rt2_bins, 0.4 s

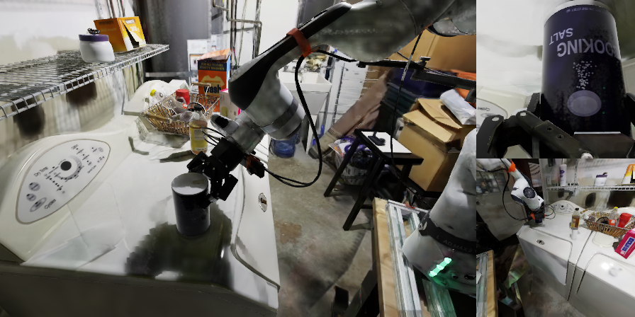R 610 280 94, 34 68 -65, -89 45 1, 83. Camera 345 625 468, 34 -79 -52, -90 -43 5

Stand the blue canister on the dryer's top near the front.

0 128 128 128 129 128 128 0
